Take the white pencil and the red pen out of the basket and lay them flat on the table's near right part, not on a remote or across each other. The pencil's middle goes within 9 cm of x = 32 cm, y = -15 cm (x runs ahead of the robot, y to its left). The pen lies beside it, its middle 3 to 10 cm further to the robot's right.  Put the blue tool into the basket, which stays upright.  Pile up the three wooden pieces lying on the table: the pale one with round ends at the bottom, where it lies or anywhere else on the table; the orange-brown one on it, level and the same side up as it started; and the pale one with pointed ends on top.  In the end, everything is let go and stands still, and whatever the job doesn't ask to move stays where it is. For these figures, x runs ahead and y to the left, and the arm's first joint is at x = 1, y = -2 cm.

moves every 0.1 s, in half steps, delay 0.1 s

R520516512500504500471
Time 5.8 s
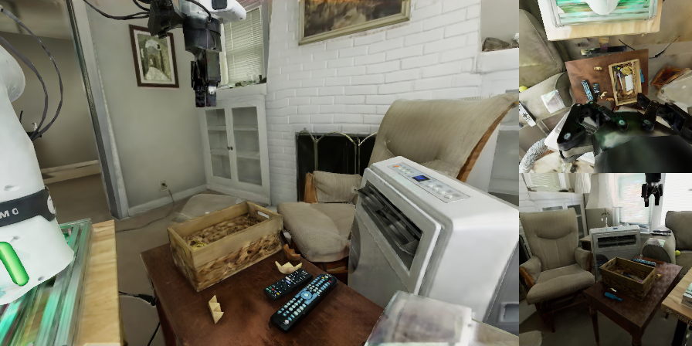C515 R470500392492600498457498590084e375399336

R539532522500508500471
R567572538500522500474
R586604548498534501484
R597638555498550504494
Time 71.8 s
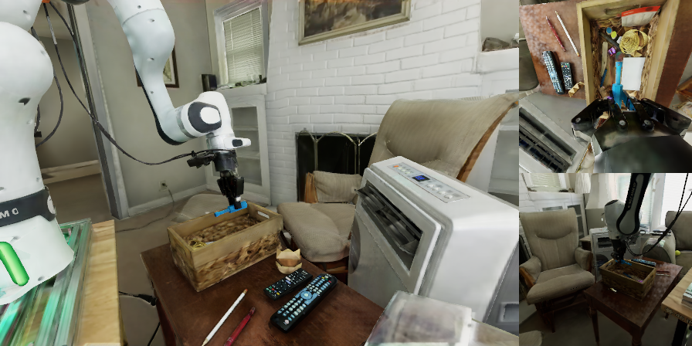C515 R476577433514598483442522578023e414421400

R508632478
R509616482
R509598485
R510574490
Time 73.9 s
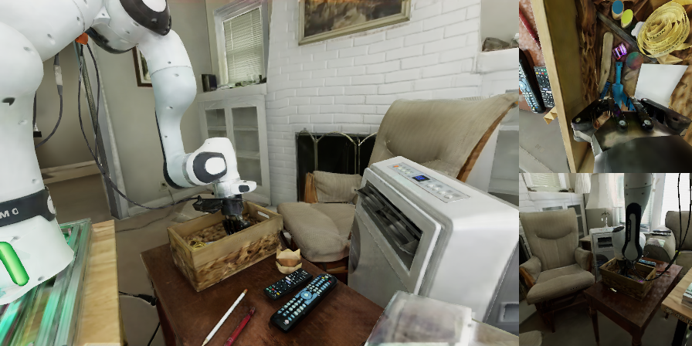C515 R477607426513598483440521577023e426444412

R489480496500500500510
R482464494
R475424497
R466384502
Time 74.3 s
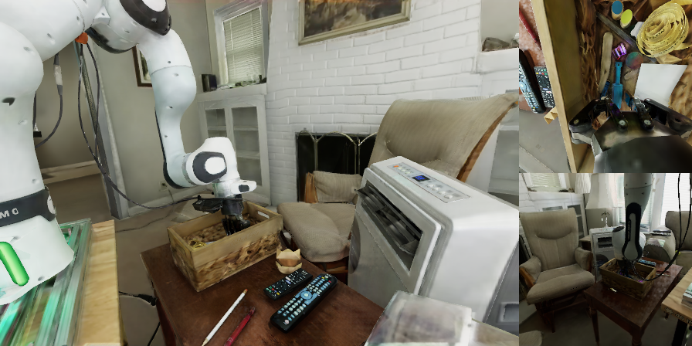C515 R477606427513598484440521577033e425441411

R464348506
R459324507
R461330506495502504500
R463344505494504505500
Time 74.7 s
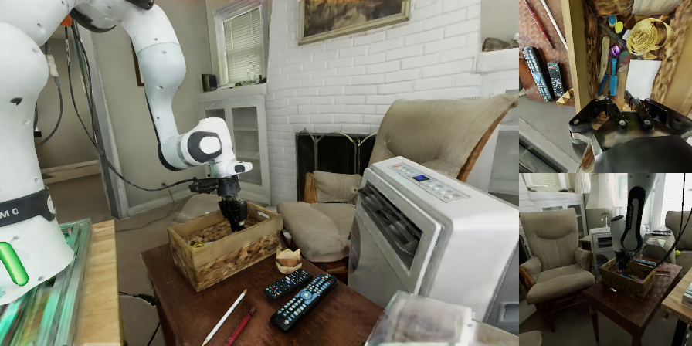C515 R475587432515598486439520577033e418429406

R472380500494504505500
R481408495494504502500
R487444487493504501500
R488468482493504501500
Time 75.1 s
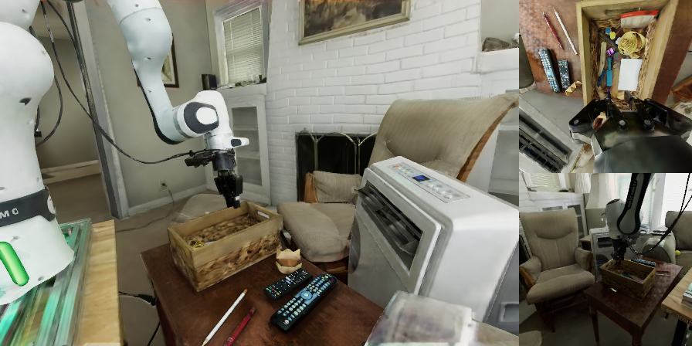C515 R474572435513598486439519577033e412418398

R487482477494504499500
R487488477494504499500
R488488479494504499500
R490486482494504499500
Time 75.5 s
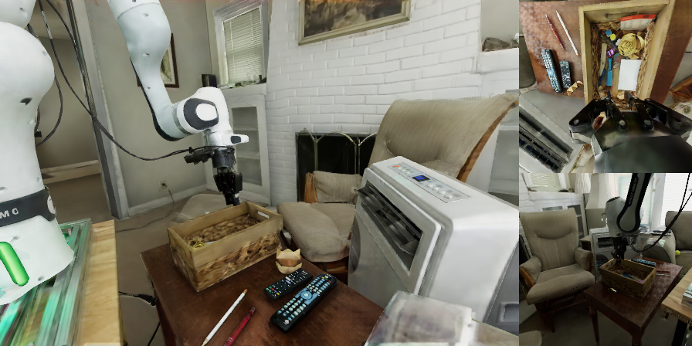C515 R473572435512598486438519576033e412417397

R490486485494504499500
R492488491
R493492495
R497496500
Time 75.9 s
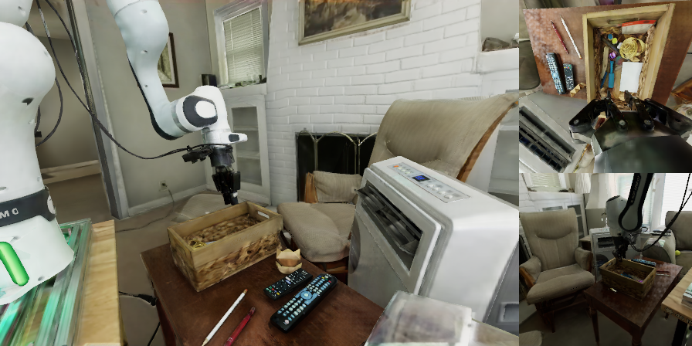C515 R472570433513598483440521577033e411416396

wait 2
R503504500
R503504500
R503504500
R503504500
R503504500
R503504500
R503504500
R503504500
R503504500
R503504500
R503502500
R504502502
R503502503
R503500503
R503500503
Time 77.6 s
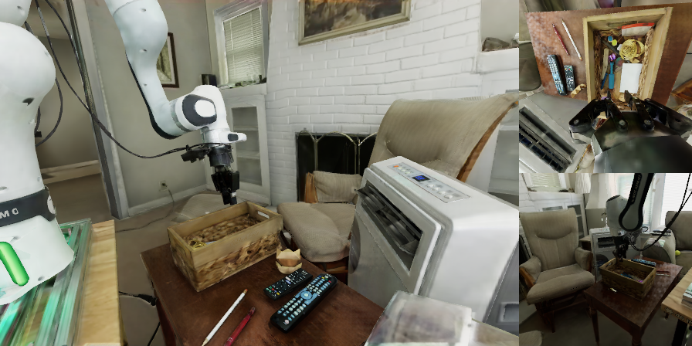C515 R472570432512598483440521577033e411416395

R504500505
R503500503
hold
hold
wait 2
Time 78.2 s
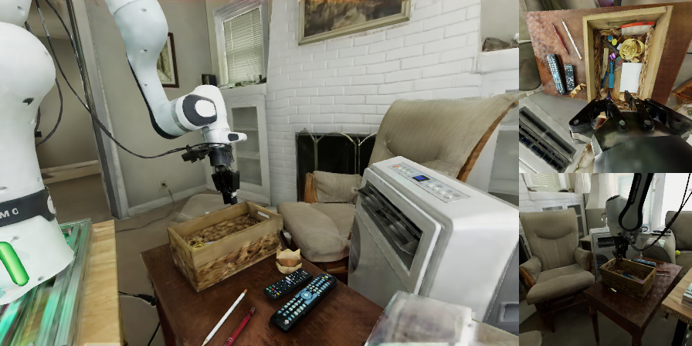C515 R472570432513598483440521577033e411416395

hold
hold
hold
hold
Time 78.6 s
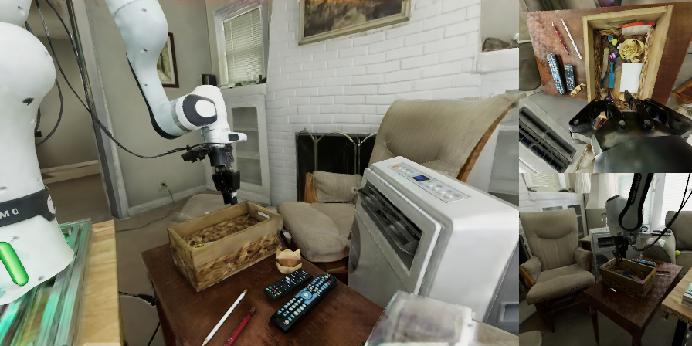C515 R472570432513598483440521577033e411416395

done
